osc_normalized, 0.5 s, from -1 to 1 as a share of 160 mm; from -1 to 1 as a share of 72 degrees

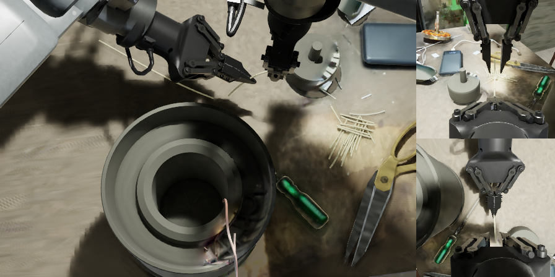R 432 -178 125, -2 2 -100, 88 -47 -3, 20. L 446 -150 79, -42 -74 -53, -88 48 4, 1. Camera 132 -2 871, 30 -8 -95, -27 -96 0

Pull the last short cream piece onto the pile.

[0.020, 0.026, -0.023, 0.002, -0.005, 0.003, 1.00, 0.000, 0.000, 0.000, 0.000, 0.000, 0.000, 1.00]
